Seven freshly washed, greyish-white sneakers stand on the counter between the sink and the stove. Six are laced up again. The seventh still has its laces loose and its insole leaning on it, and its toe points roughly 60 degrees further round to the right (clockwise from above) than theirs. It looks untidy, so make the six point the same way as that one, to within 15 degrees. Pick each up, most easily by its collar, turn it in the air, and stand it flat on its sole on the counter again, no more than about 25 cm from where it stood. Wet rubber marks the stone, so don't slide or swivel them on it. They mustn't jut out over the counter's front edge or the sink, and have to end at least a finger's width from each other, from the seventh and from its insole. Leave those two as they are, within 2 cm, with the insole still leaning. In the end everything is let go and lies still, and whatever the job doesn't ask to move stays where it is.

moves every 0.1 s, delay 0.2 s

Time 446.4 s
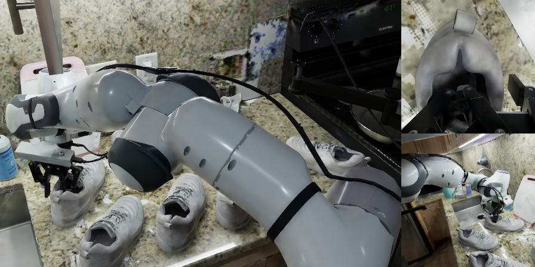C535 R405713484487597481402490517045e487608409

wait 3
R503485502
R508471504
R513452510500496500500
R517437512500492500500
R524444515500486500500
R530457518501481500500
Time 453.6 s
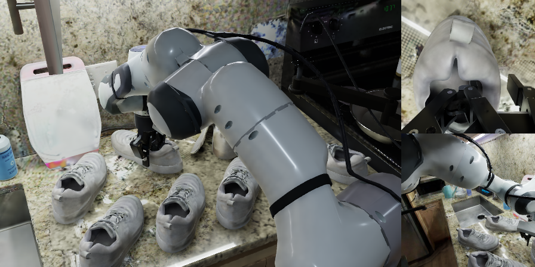C535 R466714522500600495443496418033e504597424

R496505504499500502476
R497505504499500502480
R497504504499500502480
R497504504499499502481
R497504504
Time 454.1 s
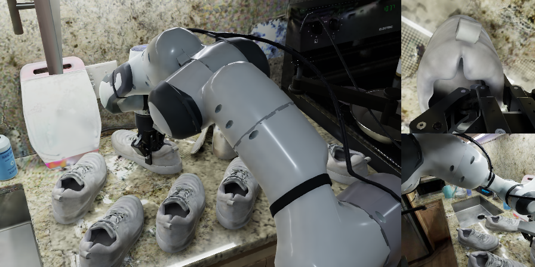C535 R465714523499600494443494418019e505597424

R498504503
R498504502
R499504502
R500496500
R501488499
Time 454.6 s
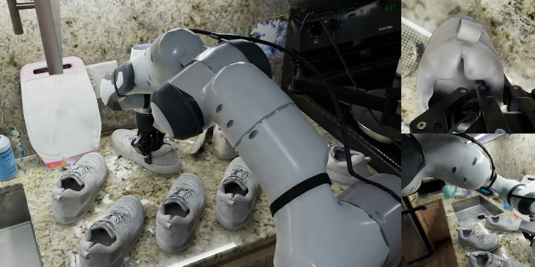C535 R465714523497600493443493418019e506598425

R502477499
R502466499
R502460498
R504457496
R506463494
R508472493
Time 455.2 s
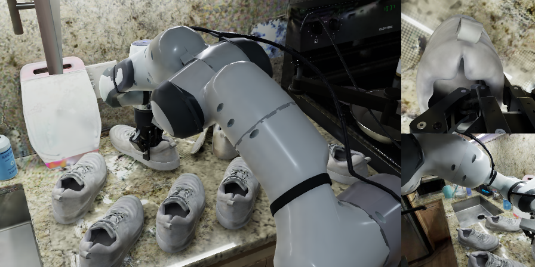C535 R463709525496600494443493418019e506597425

R509480492
R510484491499499497490
R510485491499499497490
R510485492
R509486492
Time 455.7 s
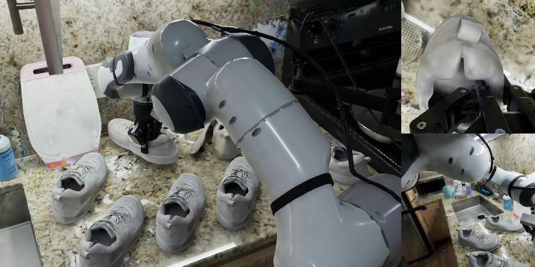C535 R463705525495600494443493418019e506594424

R508489492
R506495491
R505501493
R503504496
R502504500
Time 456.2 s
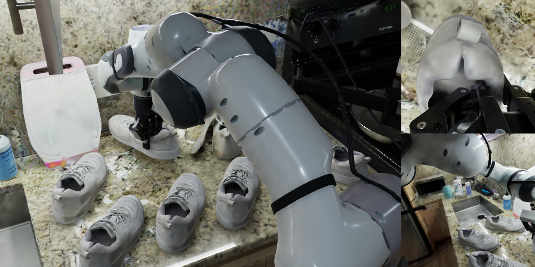C535 R465701523497600494444493418019e506591423

R500503503
R499501504
R498500505
R498500504
R498500504
R498500504
R498501503
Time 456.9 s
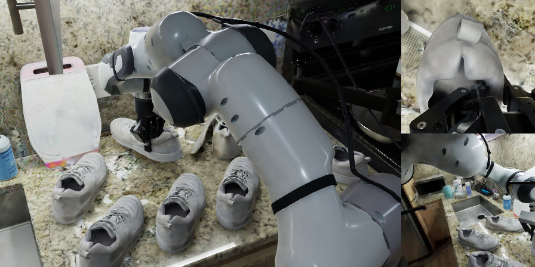C535 R466702522498600493444493418019e506590422

R498501502
R498501502
R499501502
R499501502
R499501502
R499501501
R499502501
R499502501
R500502501
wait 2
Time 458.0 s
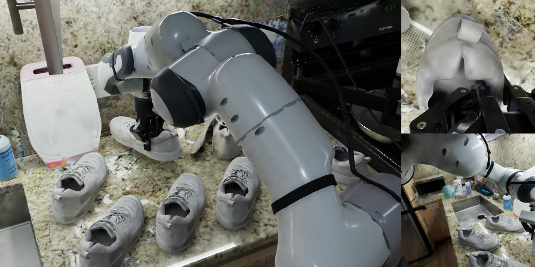C535 R465702523498600494444494418019e506591422

hold
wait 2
R498500498500505500490
R495500497500510500490
R491500495500518500490
R487500494500523501490
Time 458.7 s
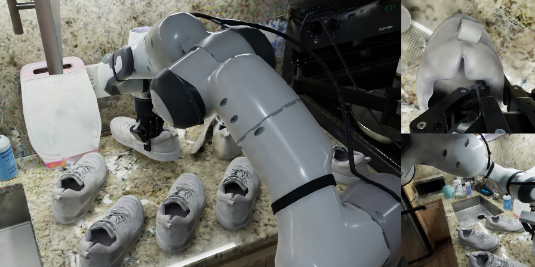C535 R465702523498600494442494419019e506591422

R483500493501526501490
R483500493501527501490
R484501494501528500490
R485501495501529500490
R487501497501529500490
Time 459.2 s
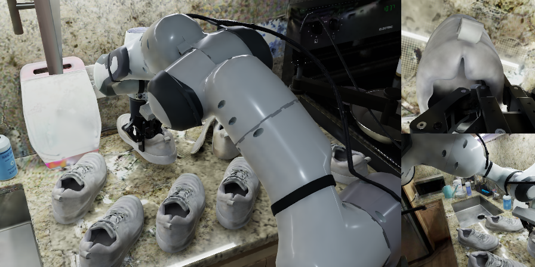C535 R460702522496600495421493439019e504591421

R487501499501529500490
R487501500501529500490
R487501502501529500490
R487501504502529500490
R487501505502529500490
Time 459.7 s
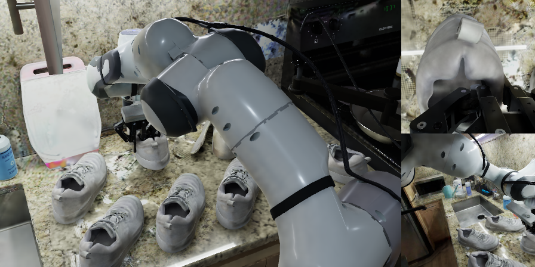C535 R456702521495600496405494470019e502593419

R487503506502529500490
R487504507501528500490
R489512507501523500490
R492519506501517500490
R494522505501512500490
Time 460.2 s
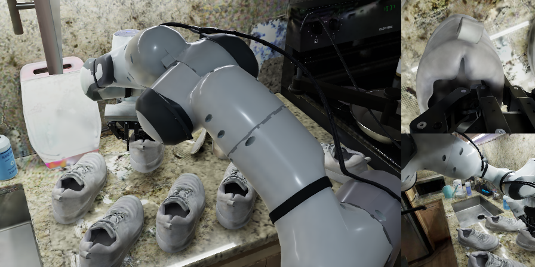C535 R452702523494600499400494502019e499596419

R495521504501509500490
R496514504501507500490
R497511504501505501490
R497508504501504501490
R498508503501503501490
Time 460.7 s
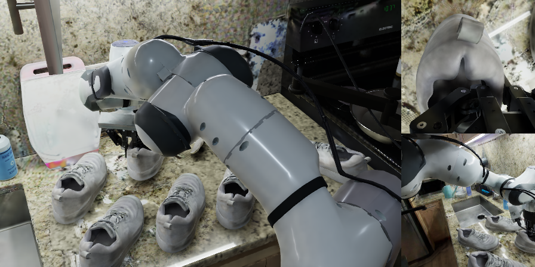C535 R451710523495600500401495511019e498601420

R498509503501503501490
R499508503501503501490
R499506502500503501490
R500505502500503501490
R500503501500503501526
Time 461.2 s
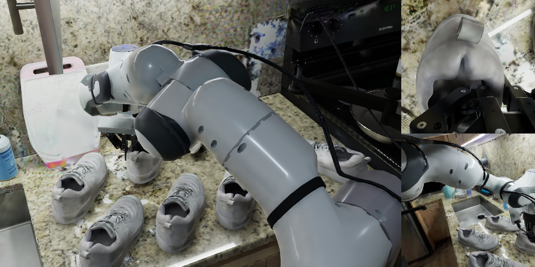C535 R450712524495600500401495511019e498603420

R501502500500503501526
R500501500500503501526
R500502499500503501519
R501503498500503501510
R501504497500503501500
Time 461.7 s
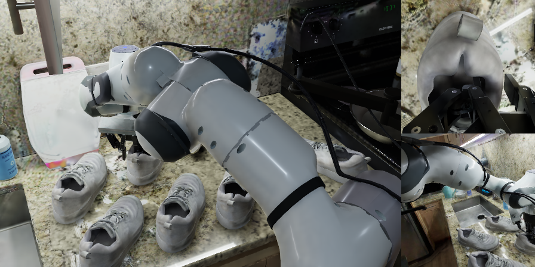C535 R450712524495600501401495511044e498604420

R501504497499503501500
R502504497
R503504497
R503503497
R502501497
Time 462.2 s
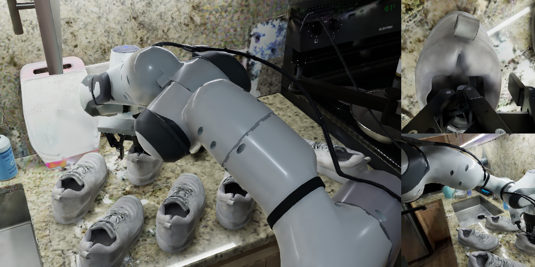C535 R450713524494600501401494513045e498604420

hold
hold
R499499499
R499499499
hold
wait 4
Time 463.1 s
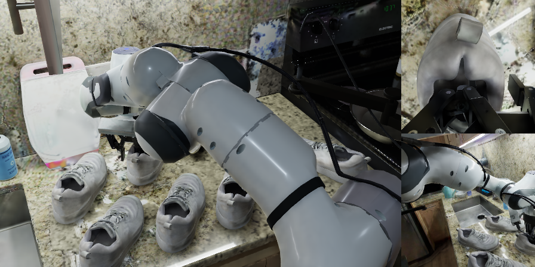C535 R451714524494600501401494513045e497603420

R503484498
R505469496
R514454495502505500500
R522443494503510499500
R534454492504515497500
R543469491505518497500
R540485490504516496500
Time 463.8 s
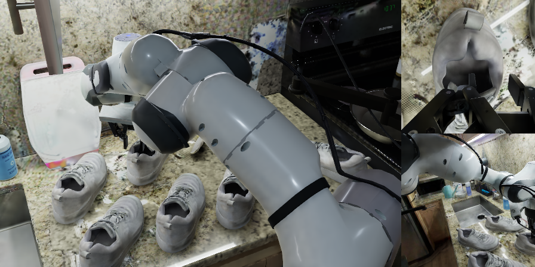C535 R456699526495600506403494522045e497595416

R543497488504515496500
R545502489504516496500
R545502490505515496500
R545502490504516495500
R545501490504516496500
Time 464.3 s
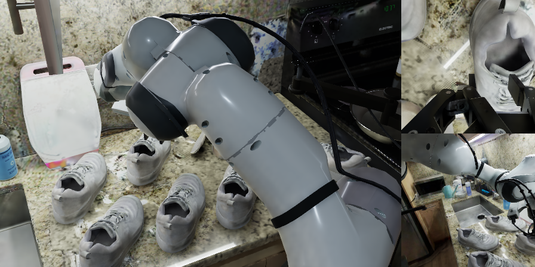C535 R473697525502599513410496543045e497585410

R544501490504516496500e503485491
R544502491503516496500
R544502491503516495500
R544502492503515495500
R544502492502515494500
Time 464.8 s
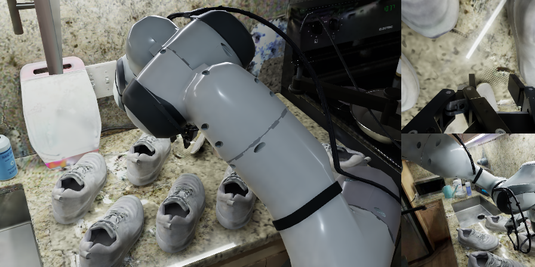C535 R491699523510598517422498562045e496582407

R544503492502515494500
R543503494502515494500
R543504496502516493500
R544505497502516492500
R543506499501515492500
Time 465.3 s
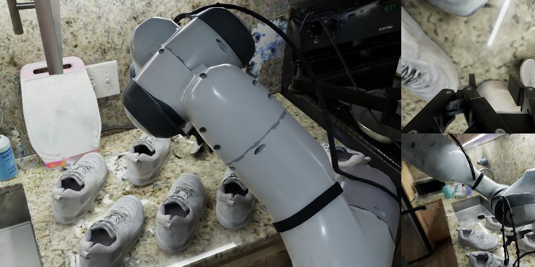C535 R510700520519597516438500578045e496581406

R544507499501515491500
R544508499500516491500
R542508498499515491500
R542507498498515491500
R543507499498516491500
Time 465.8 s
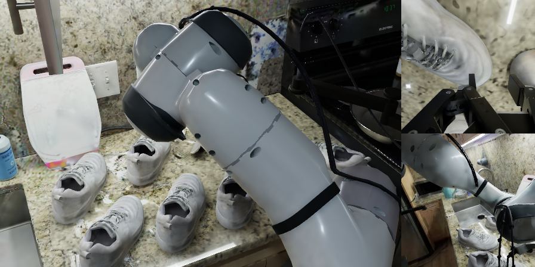C535 R528702519529595513458501591045e495584407

R540507500498515491500
R542506500497516491500
R544506501497517491500e507519520
R538505503497515492500e508518520
R539504505497516492500
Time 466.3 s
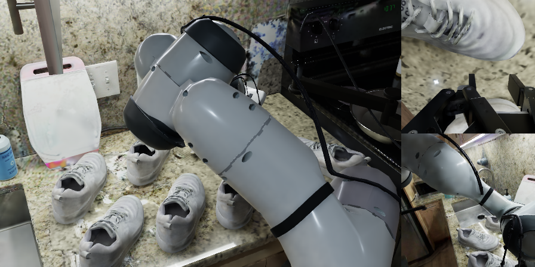C535 R544703516539592505480503598045e495588410

R541502505497517492500
R534502506497515493500
R537501506497516493500
R539500505497518492500
R533500506497515493500
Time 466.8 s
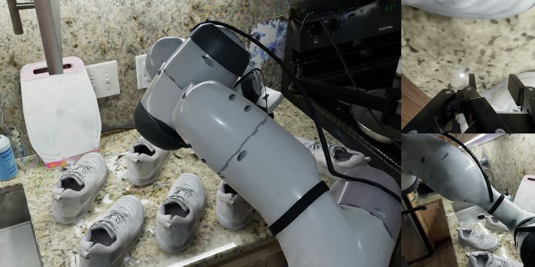C535 R560702514544590495503504600045e497592415

R535498506498516493500
R538497505498518494500
R531498505498514495500
R534496505499516496500
R534495505499518496500
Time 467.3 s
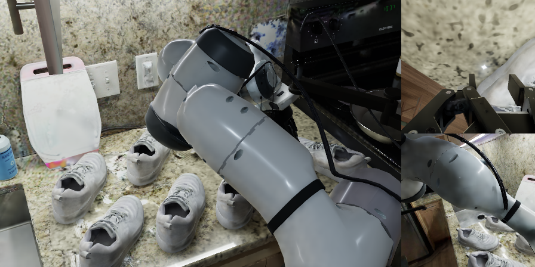C535 R574700513547587485527502596045e501596421

R528496505499515497500
R526496506500514498500e523508519
R523497506500513499500
R519497505500512500500
R516497506500510501500
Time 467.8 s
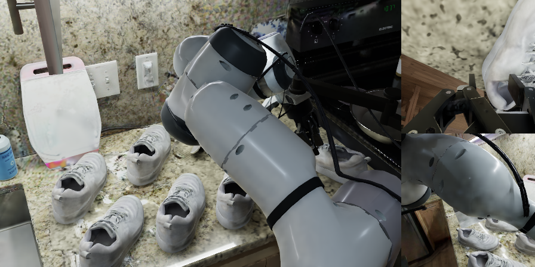C535 R586697512545587479547497588045e507597425

R510499506499507501500
R506500506499505502500
R503501506499505502500
R503501506499505502500
R503500506499505502500
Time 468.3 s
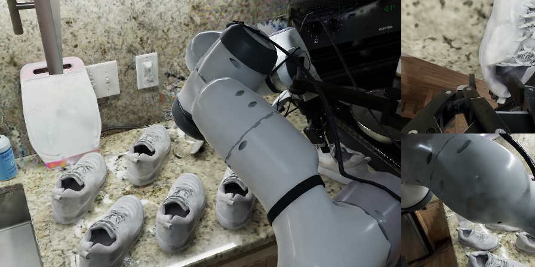C535 R593695512543587476556495583045e511597428

R504500507500504503500
R504501507500504503500
R501502506499503503500
R498502506498502503500
R495503507498501503500
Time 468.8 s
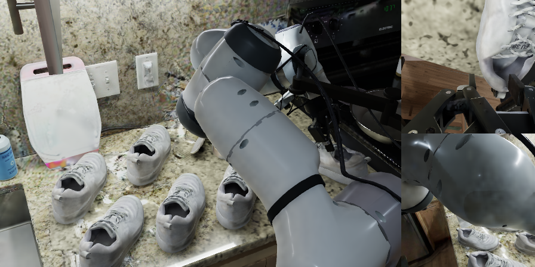C535 R596694512541588475561493579045e512597429

R494503507498500502500
R494503507498500502500
R495503507498500502500
R496504507
R498504506
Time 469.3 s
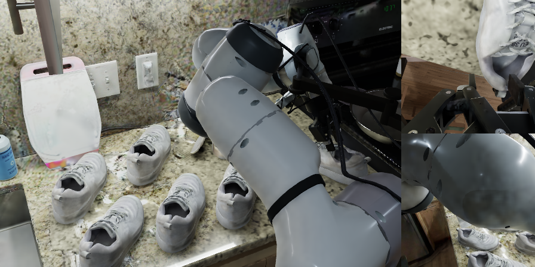C535 R595693512540588474562494578045e513597430

R500504503
R500503501
hold
hold
hold
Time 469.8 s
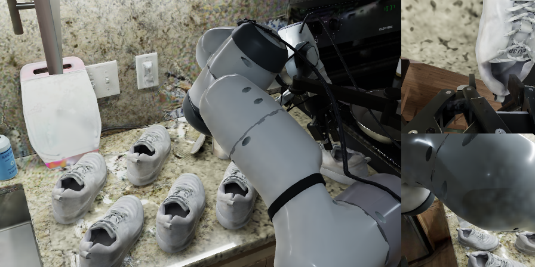C535 R595694514538589474562496578045e515598431

hold
R501499499
R501498499
R501498499
R501498499
hold
R506512498
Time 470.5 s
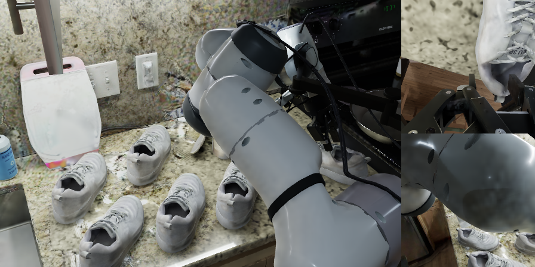C535 R595695514539588474562496578045e515599431

R513526497
R517536496
R522545495
R523548494
R517536497
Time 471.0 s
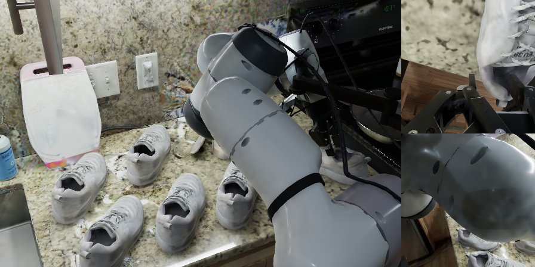C535 R598701511540587472562497578045e516601432

R511527498502500502500
R506520499503499503500
R502515500503499503500
R501512499503499503500
R501509498503499503500
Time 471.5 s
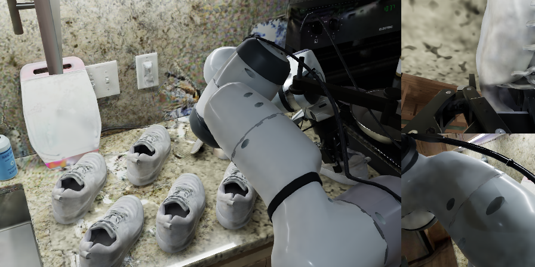C535 R603711509541587471563496578045e518606434

R500508498503499503500
R500508499502499503460
R499507499502499503460
R499507499502499503460
R498507499502499503466
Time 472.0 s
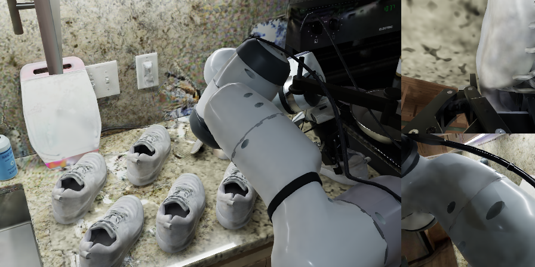C535 R603712509541587471563496578033e518607434

R498507500502498503475
R499506500502498502479
R498505500502499501479
R498504500501499501479
R499504500
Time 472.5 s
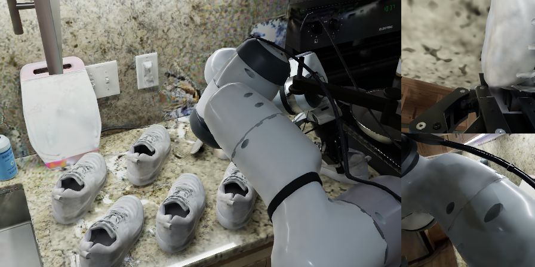C535 R603712508539588472563497578020e518607434

R499504500
R499504500
R499504500
R498498499
R497491498
R497483498
R497474498
R497470498
R498466498
R499470497
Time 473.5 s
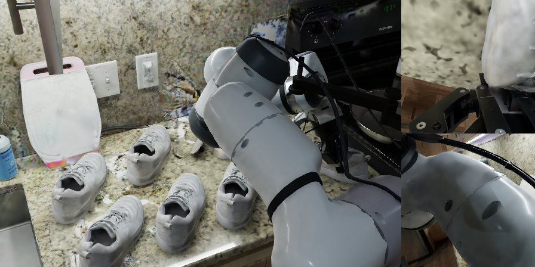C535 R603711509539588473562497579020e517606434

R499475496e499480494
R500480495
R500482494
R500484495
R500484495
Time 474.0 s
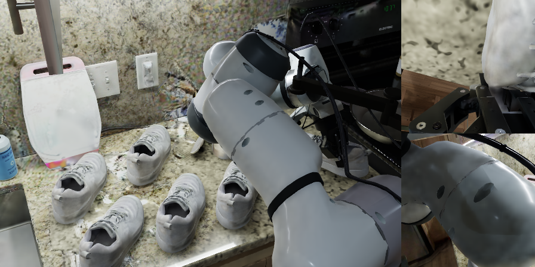C535 R603707509539588474562496579020e517603433

R499486496
R498489497
R499493498
R500497499
hold
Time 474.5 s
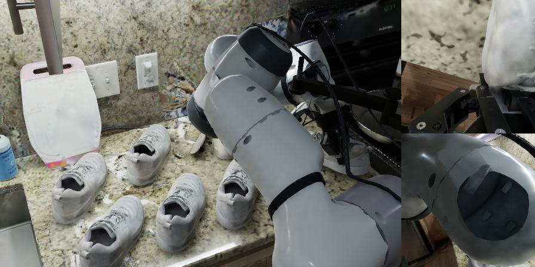C535 R602703508538588473562497579020e517600432

R502502500
R502502500
R502501501
R502501502
R502501502
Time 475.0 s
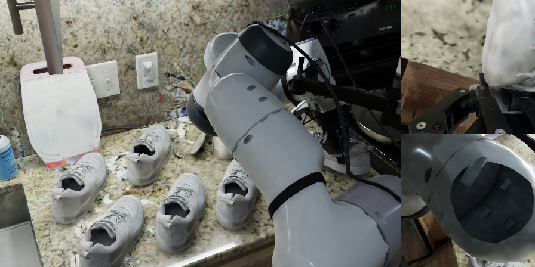C535 R602703508538588473562497578020e517599432

R502501502
R502501502
R502501502
R501501502
R501501502
R501500503
R501500503
R500500503
hold
